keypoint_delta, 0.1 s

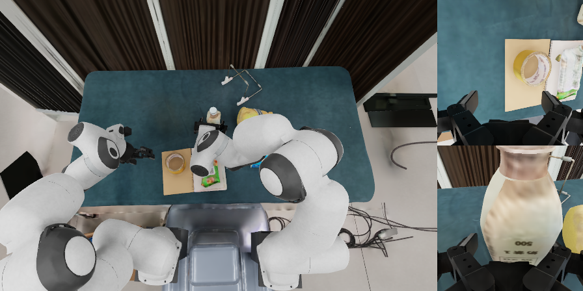R -31 1068 511, 12 50 86, 99 0 -14, 85. L -313 1017 308, 38 93 1, 92 -37 12, 85. Camera 1169, 0 94 34, 100 0 0

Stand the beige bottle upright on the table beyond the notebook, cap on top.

R501497496496499501504498501 L499500500500501501500500501
